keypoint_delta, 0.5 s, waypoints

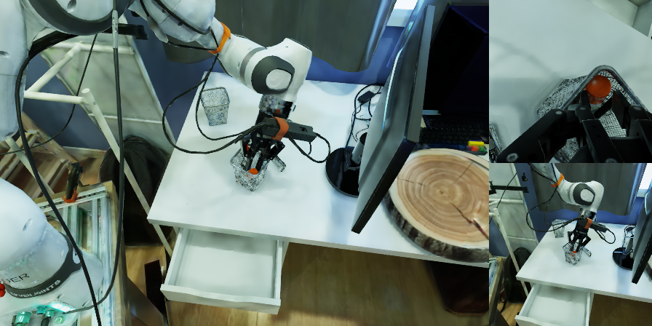R 26 659 516, -30 88 -36, -91 -38 -18, 29. Camera 764, 0 78 62, 100 0 0

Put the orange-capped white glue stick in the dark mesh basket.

R498503492501499503509505504
